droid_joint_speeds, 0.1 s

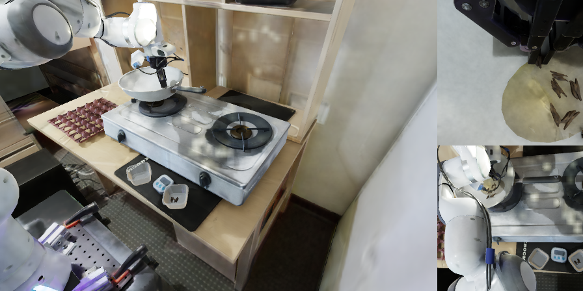R joints 35 51 -21 -65 14 115 55, 719 284 151, 4 -4 -100, -63 -78 1, 10. Camera 101 -466 624, 61 44 -65, 58 -81 -1

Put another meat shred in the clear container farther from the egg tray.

[0.00, 0.00, 0.00, 0.00, 0.00, 0.00, 0.00, 0.80]
